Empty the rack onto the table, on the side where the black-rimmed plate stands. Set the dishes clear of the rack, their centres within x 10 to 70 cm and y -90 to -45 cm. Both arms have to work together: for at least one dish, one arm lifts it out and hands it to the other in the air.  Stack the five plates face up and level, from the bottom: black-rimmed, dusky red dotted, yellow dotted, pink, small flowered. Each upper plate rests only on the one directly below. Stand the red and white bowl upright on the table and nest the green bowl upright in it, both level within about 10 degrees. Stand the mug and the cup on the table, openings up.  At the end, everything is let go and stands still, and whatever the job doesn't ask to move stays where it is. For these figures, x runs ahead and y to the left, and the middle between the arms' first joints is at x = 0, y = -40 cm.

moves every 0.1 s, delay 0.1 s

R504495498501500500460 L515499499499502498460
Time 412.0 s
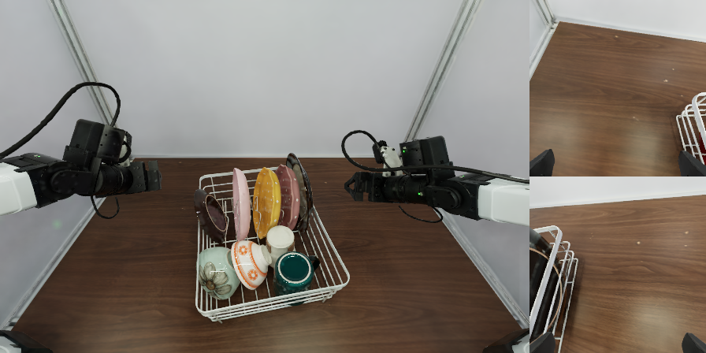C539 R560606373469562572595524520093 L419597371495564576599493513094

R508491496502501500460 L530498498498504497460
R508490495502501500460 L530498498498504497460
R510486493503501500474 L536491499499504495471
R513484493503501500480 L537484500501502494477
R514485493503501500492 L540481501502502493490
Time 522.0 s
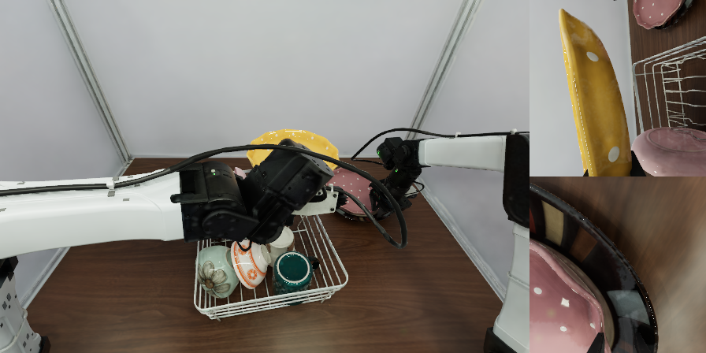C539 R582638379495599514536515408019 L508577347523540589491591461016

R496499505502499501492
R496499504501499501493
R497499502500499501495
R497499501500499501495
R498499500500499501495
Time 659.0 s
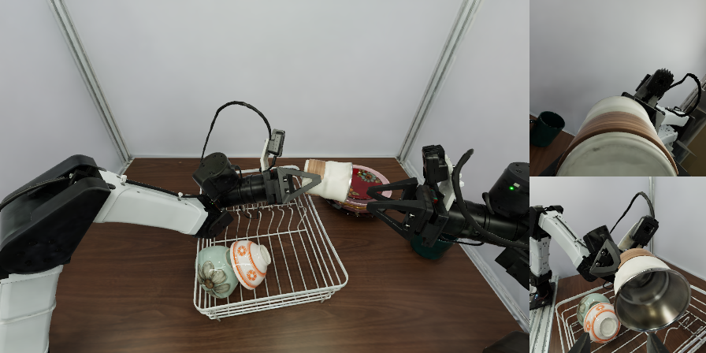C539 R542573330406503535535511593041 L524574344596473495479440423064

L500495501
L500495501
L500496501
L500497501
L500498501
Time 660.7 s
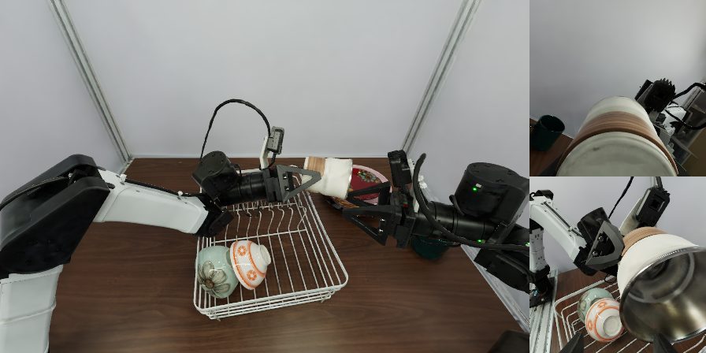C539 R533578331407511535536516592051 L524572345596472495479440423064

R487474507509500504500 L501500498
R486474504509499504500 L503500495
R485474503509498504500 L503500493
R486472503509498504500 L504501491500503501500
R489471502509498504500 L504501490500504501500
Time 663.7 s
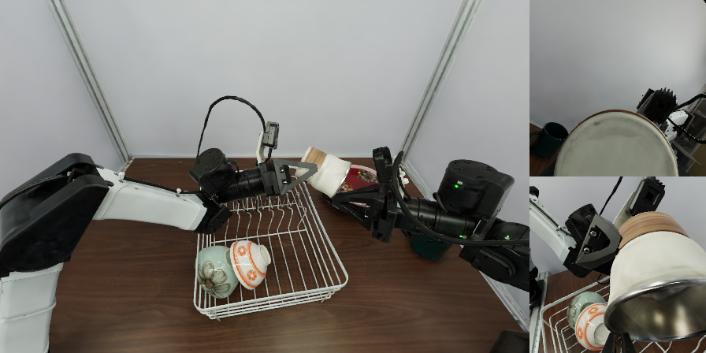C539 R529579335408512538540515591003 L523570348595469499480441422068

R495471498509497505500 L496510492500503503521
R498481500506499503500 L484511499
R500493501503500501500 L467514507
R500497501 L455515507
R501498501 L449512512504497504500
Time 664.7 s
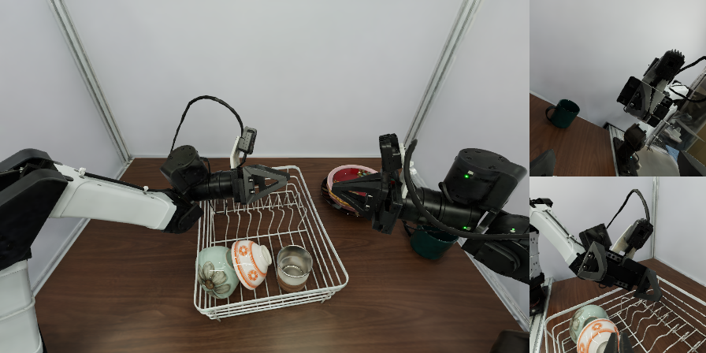C539 R528571334407506535536508593002 L508575346598483494485445418092

R531530499492505479500 L489534504503496526500
R535536497490505476500 L490534505502495527500
R538543493488505473500 L492529503504494527500
R541548490487505472500 L493525501505494527500
R543549488486505471500 L493526498506493528500
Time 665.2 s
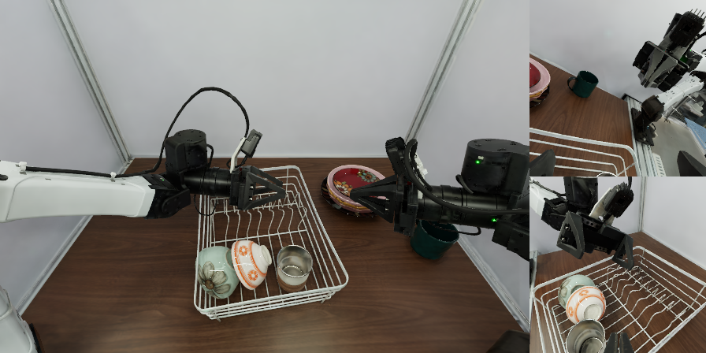C539 R538577335413527540543504590002 L506582345599510495501448414092

R544550486485505471500 L494529494506493530500
R546549485485505471500 L494532492506493531500
R547548483486506471500 L492532493506493532500
R548548481485505470500 L489531494507493532500
R549546478485505470500 L486530495508493531500
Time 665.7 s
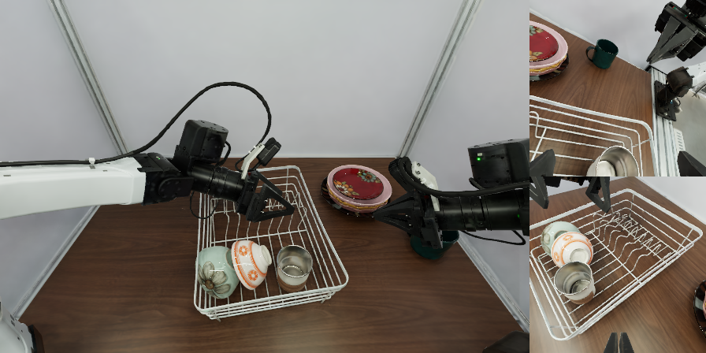C539 R552589332427556540548500588002 L508587340592540501519459411092

R550543477485504470500 L484531495508493531500
R550542476485504470500 L483532495508493532500
R550541474484503470500 L482531496509494532500
R550539472483502471500 L482532497509494532500
R551535471483502471500 L480537498508494533500
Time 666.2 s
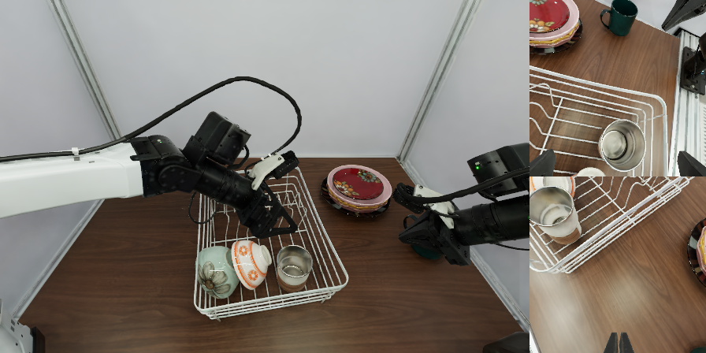C539 R566600327450580534551495586002 L508590334576565509531477408092

R551533469482501471500 L478540498508494534500
R550531468482501471500 L476538499509495534500
R551530467482501471500 L474534499510495533500
R551529466483501471500 L473531499510496533500
R552529464482502471500 L471529499511496533500
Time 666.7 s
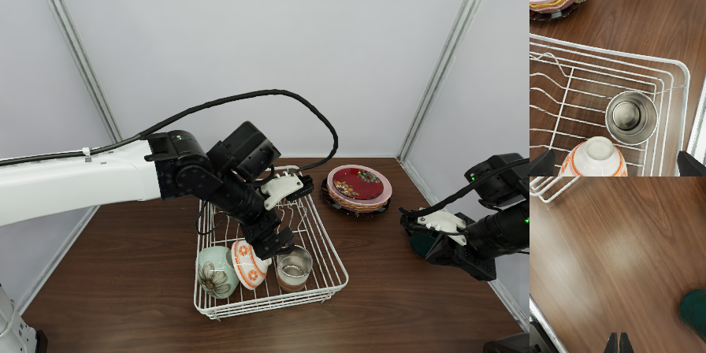C539 R581609321477594523549491587002 L505597329552583519536498407092

R546537465483502475500 L472527501510496531500
R539544467484502479500 L471525502509496529500
R531548468485502484500 L473522504508496525500
R523536475489502488500 L476519507506496520500
R517529483492502492500 L479521509505496517500
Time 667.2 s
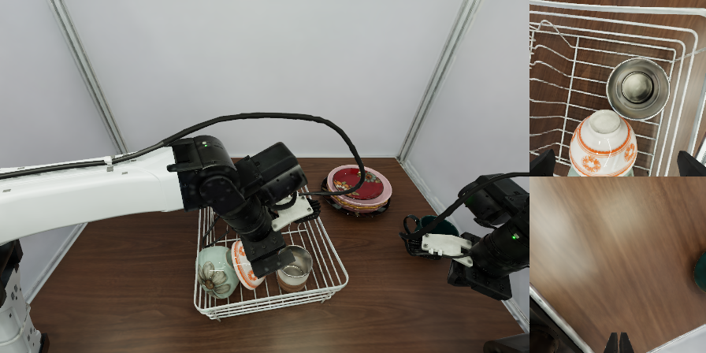C539 R592619314498599512548490587002 L501601325528592528533518407092

R513526486494502494500 L483522511504496514500
R511527485494502495500 L485523511504496513500
R510526484493502495500 L488523510503497511500
R509523484493502496500 L488521509503497510500
R508522484494502496500 L488521509502497510500
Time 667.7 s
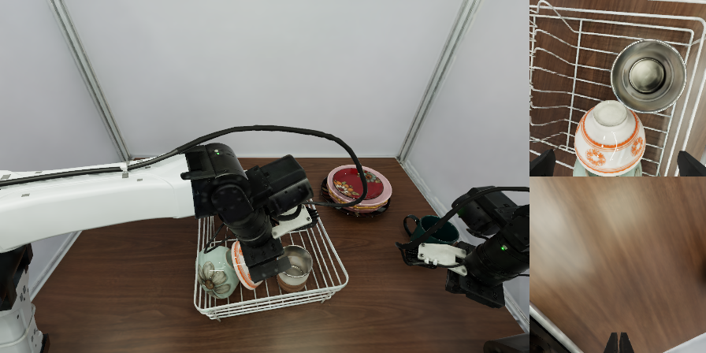C539 R594625314501599512548489587002 L499605326520593531532524408092

R508522483493502496500 L488522509502497510500
R508523482492502496500 L488524509502498510500
R509520483493502496500 L488522508502498510500
R509517482492502496500 L488520507502498509500
R509515482492502496500 L488519507501498508500
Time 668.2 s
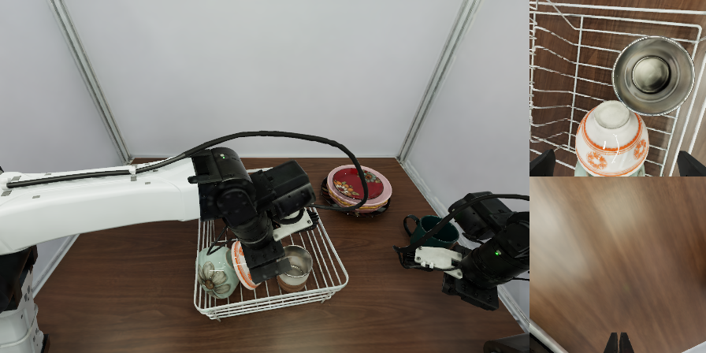C539 R594628315501599513548488587002 L498606326517593533532526409092

R508514481492502496500 L488519507501498508500
R508514481492502496500 L488519507501498508500
R508514480491502496500 L488519507501498508500
R508512482492502497500 L489518506501498507500
R505506487494501498500 L492512505500498505500
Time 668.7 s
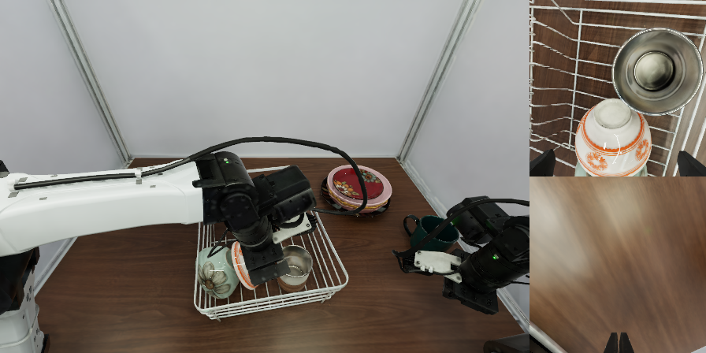C539 R594630313503599511547489587002 L497609327514593533531528409092

R504503491496501499500 L495504504
R502501494 L498499503
R501501496 L499497502
L499497502
L499497501
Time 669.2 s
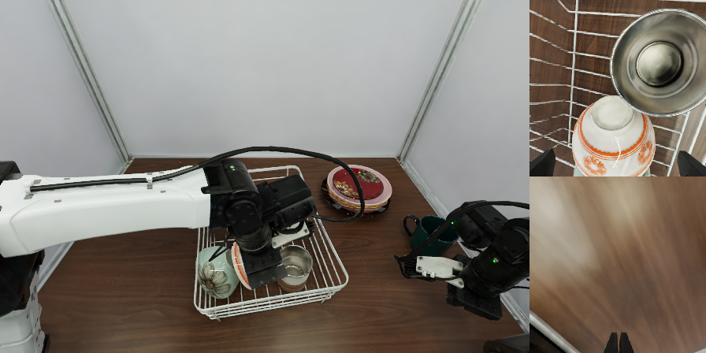C539 R596631311504600507548492587002 L496612327510594534531529409092

L500497501
L500497500
L501497500
L502497500
L502497500
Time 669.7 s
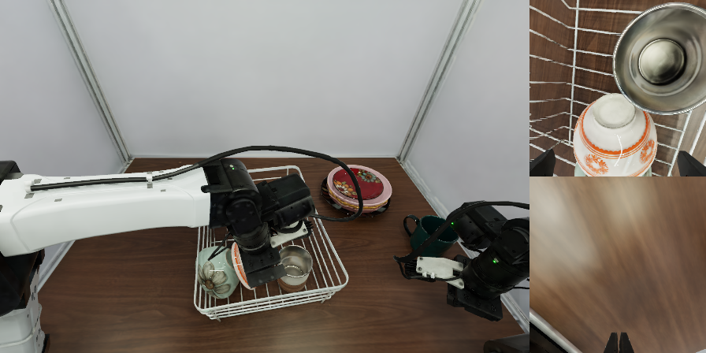C539 R596631311504600506548492587002 L495612327509594534531529410092

L502497500
L502498500
hold
hold
hold
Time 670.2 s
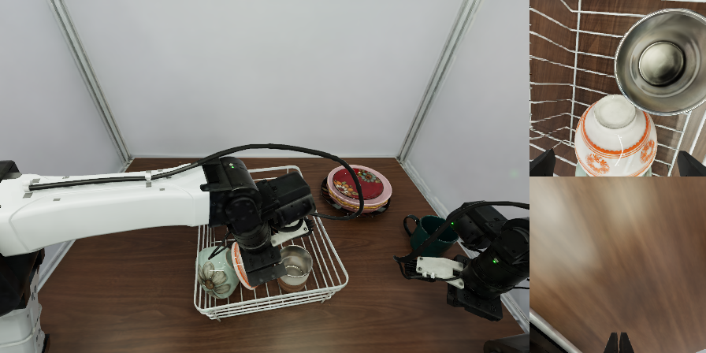C539 R596631311504600506548492587002 L496611328510594534531529410092

hold
R491492507503500502540 L499493497
R481485514506501503540 L499485494
R470476519508501506540 L495481493
R462468524510501508540 L491480491
R466467524510503509540 L488485492
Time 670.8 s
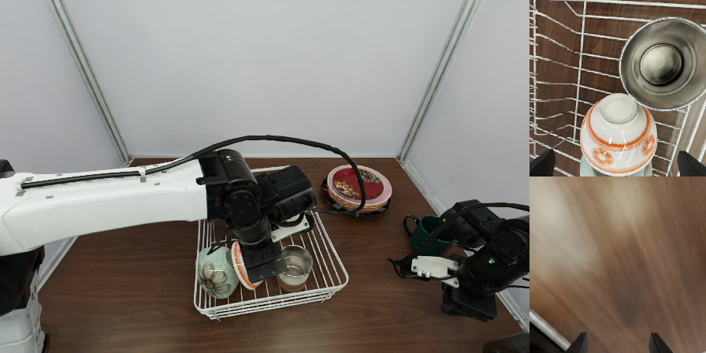C539 R592630312503600509547491588053 L496608328510594534531529410092

R463468519507504510531 L483485493
R460468514505504510512 L480483496
R454466513504503511506 L476483497
R451465511503504511500 L472488497
R451467509501505510500 L472493500
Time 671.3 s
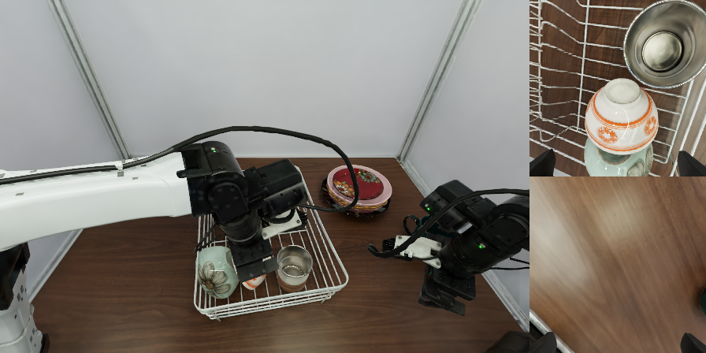C539 R579621317496599516547488587091 L491604326510594534532529410092

R451468506499505510500 L473496500
R450470505498505508500 L475497500
R449471504498506508500 L476496499
R449473503497505507500 L478495500
R448476503497506506500 L479495500500502498500
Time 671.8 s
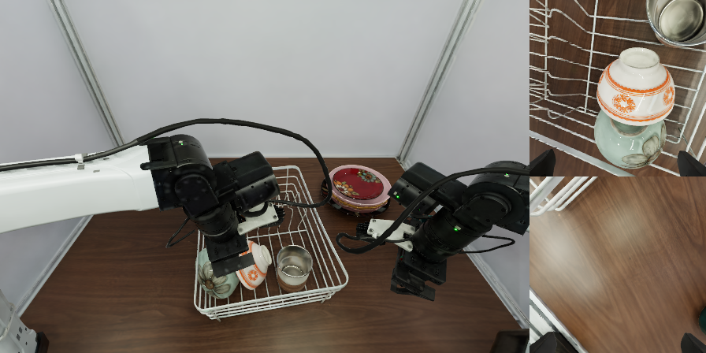C539 R563613319492599514549492587092 L480603328507594534532530410092

R447478502497506505500 L479496500500502498500
R447480501497506504500 L480497499500502498500
R447483503498507504500 L479498499500503498500
R447485505498507503500 L479497499500503497500
R448487505499507503500 L480497499500503497500
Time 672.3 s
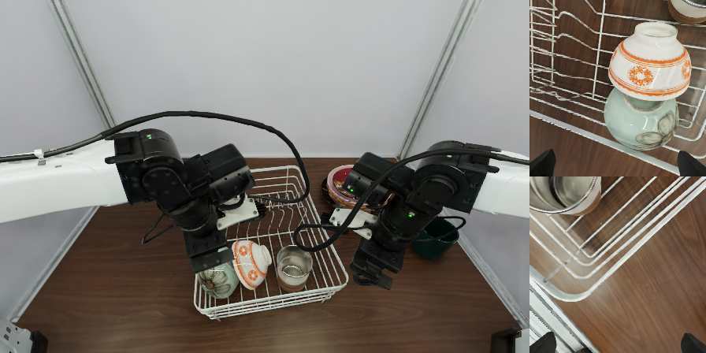C539 R545609321492599510553496585092 L472601329507594534532530410092

R447487507500507504500 L480497499500502497500
R450487507502507506500 L482498499500502498500
R454487507502507506500 L483500499
R461488506502506506500 L487501498499503498500
R466491505503505506500 L488501498499503498500
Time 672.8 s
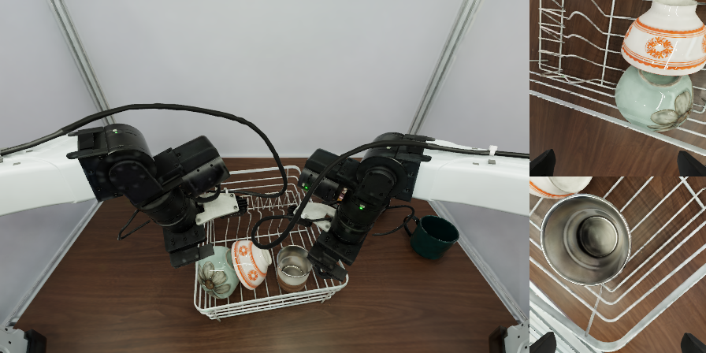C539 R529608323491599509559498581092 L463599330507593535533531411092

R471494505503504506500 L490501497499503498500
R474495504503503506500 L491501497499502498500
R474494506504503507500 L492502497
R473493507504502507500 L493502497
R474492507505501507500 L493502497
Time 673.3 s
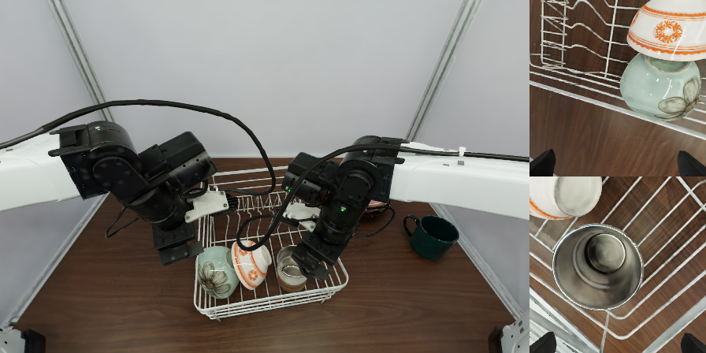C539 R524610323491599508562499578092 L460598330507593535532531411092

R474492506504501507500 L494502496
R475492506504501507500 L494503496
R476492506504501507500 L494503496
R478490505505501507500 L496503496
R480489504504500507500 L498503496
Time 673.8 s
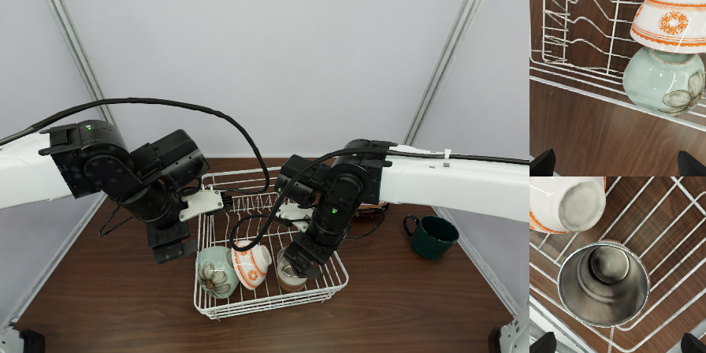C539 R520612324490599509564499577092 L457598331508593535532531411092

R482488504504500506500 L499504495
R484489504504500506500 L499504495
R484489504504500506500 L499504495
R484489504504500505500 L500502496
R486490503504499505500 L502500499
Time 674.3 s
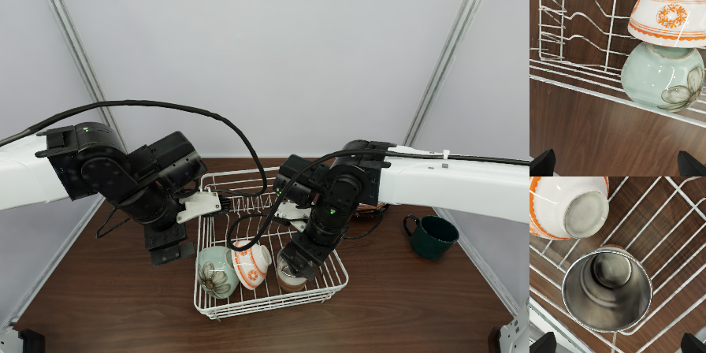C539 R519611324488599510564500577092 L456599330508594534532530410092

R490492503503500503500 L502500500
R496498501
hold
hold
hold
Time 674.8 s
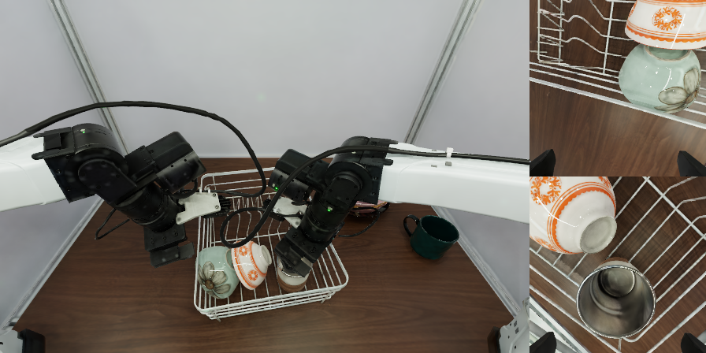C539 R515609325484598513564500577092 L457599330509594534531529410092

hold
R499505500
R498509499
R497515500
R496521500
R498527500
R501532500
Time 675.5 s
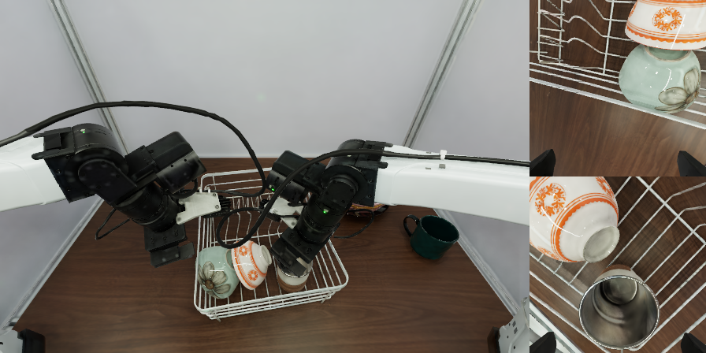C539 R513610326482597515564500577092 L457599330510594534531529410092

R502529499498499498500
R503525499
R503521499
R503521499
R504521499498499498500
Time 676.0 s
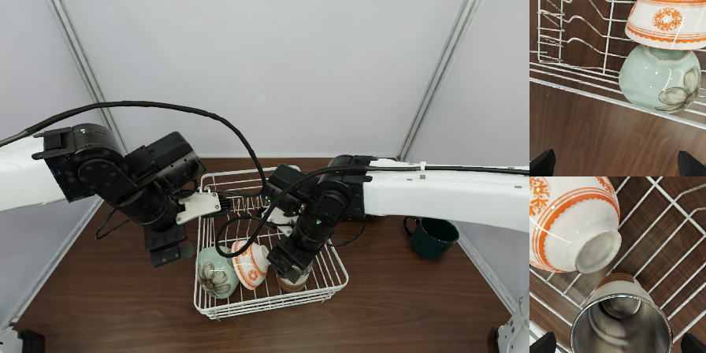C539 R512617327482597515564500577092 L457599330510594534531529410092

R505522498498499497500
R506522498498499497500
R507519497498500497500
R507516497498499497500
R508513497498499497500
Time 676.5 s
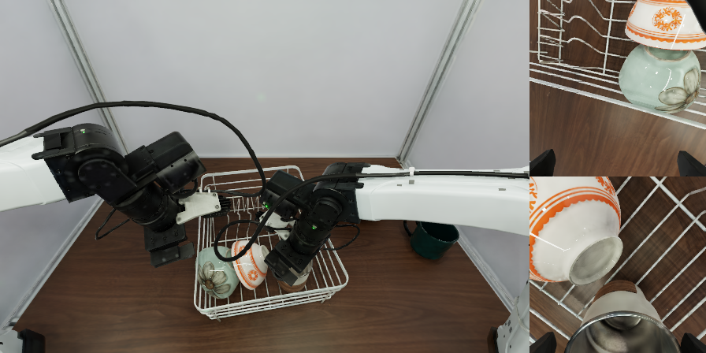C539 R511620327482597515564500577092 L457599330510594534531529410092

R508512497498499497500
R509512496498500497500
R509512496498500497500
R508511497498500497500
R505505498
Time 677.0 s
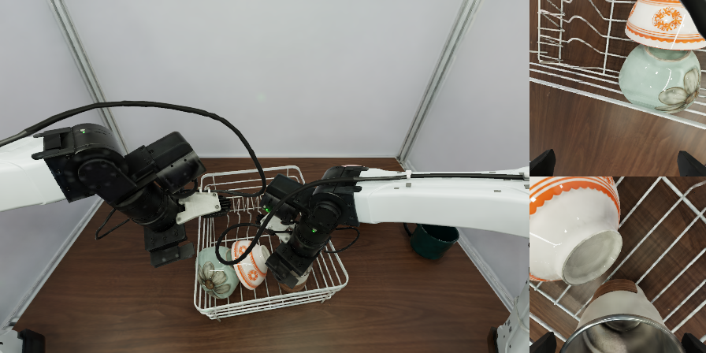C539 R512622327484598514564500577092 L457599330510594534531529410092

hold
hold
hold
R500500499499499500478
R500500499499499500478
R500500499499499500485
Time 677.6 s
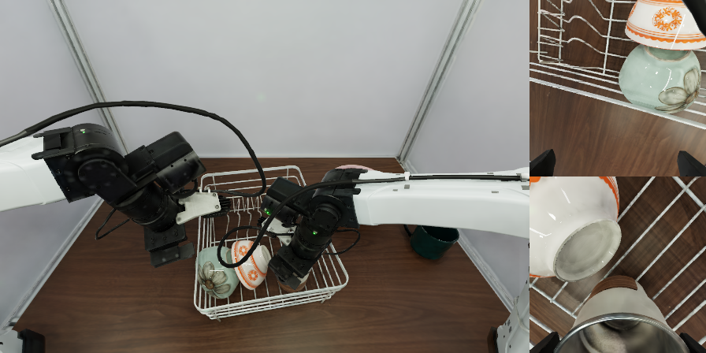C539 R513623326485598513564499577081 L457599330510594534531529410092

R500500499500499500495
R500500499500499500495
R500500499500499500495
R500500500500500500505
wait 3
R500491500
R501481500
R502468500
R502453500501500502500
R505438501504500506500
R510429500506500509500
